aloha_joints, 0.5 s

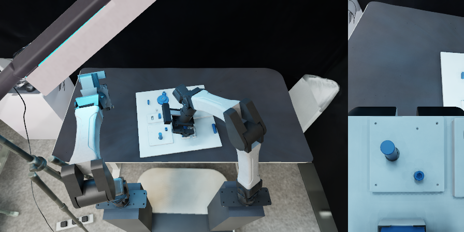R joints 34 113 81 -49 -18 -61, 309 -20 42, -4 34 -94, 99 12 0, 74. L joints 12 73 65 -36 0 0, 329 317 197, 70 15 -70, 21 -98 0, 0. Camera -194 41 917, 55 -1 -84, -2 -100 0
[0.207, 1.274, 1.128, -0.633, 0.002, -0.008, 0.00, 0.598, 1.973, 1.422, -0.851, -0.309, -1.070, 1.00]

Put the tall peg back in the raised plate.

[0.207, 1.274, 1.128, -0.633, 0.002, -0.008, 0.00, 0.596, 1.940, 1.531, -0.954, -0.320, -1.071, 1.00]
